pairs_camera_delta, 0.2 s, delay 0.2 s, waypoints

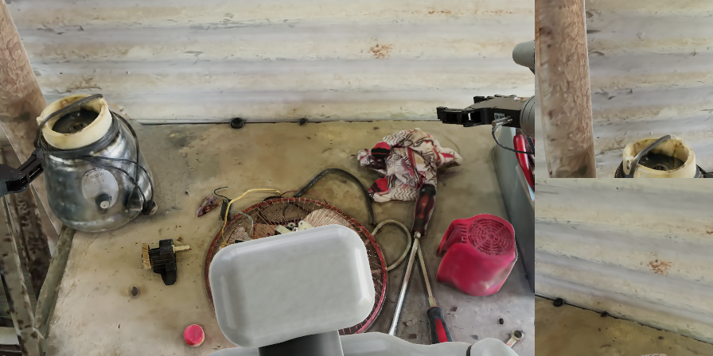R 288 -103 840, -35 -18 92, 92 -28 29, 62. L -346 -31 775, 12 -55 83, 99 10 -8, 62. Camera 812, 0 -66 -75

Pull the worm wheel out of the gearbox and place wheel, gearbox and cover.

R: position x=-4 y=+24 z=-2 rotation rx=-7.2 ry=+1.5 rz=-10.0 | L: position x=+16 y=+14 z=+10 rotation rx=-7.3 ry=+0.0 rz=+10.2
